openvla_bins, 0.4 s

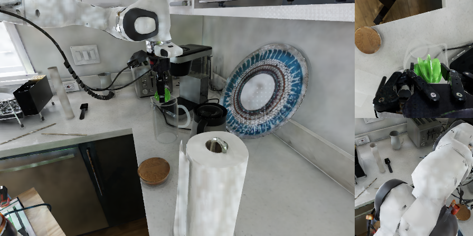R -61 -83 743, 2 86 51, -4 -51 86, 61. Camera 514, -2 -86 -51

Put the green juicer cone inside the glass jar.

128 127 128 128 128 128 61
